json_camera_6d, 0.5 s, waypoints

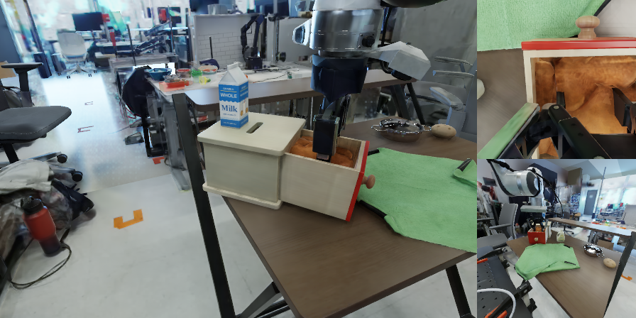R 145 0 455, 2 89 46, -44 42 -79, 51. Camera 284, -2 -89 -46
{"arm": {"position": [0.145, 0.000, 0.455], "rotation": [0.898, 0.184, -0.400, -0.440, 0.425, -0.791], "gripper": 0.051}}

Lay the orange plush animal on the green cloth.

{"arm": {"position": [0.148, -0.019, 0.439], "rotation": [0.900, 0.181, -0.397, -0.436, 0.425, -0.794], "gripper": 0.011}}
